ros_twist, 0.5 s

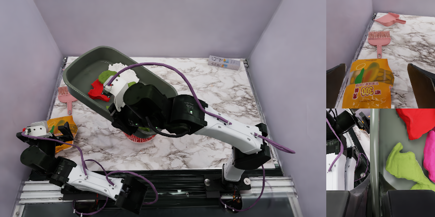R 114 135 399, 35 80 -49, 89 -45 -10, 8. L 194 420 202, 98 19 -2, 19 -98 -1, 104. Camera -174 22 958, 51 -5 -86, -3 -100 4

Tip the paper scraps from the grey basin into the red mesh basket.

right_twist: {linear: {x: -0.051, y: 0.095, z: 0.017}, angular: {x: 0.24, y: 0.11, z: 0.19}}
right_gripper: {position: 0.000}
left_twist: {linear: {x: 0.000, y: 0.000, z: 0.000}, angular: {x: 0.00, y: 0.00, z: 0.00}}
left_gripper: {position: 0.104}
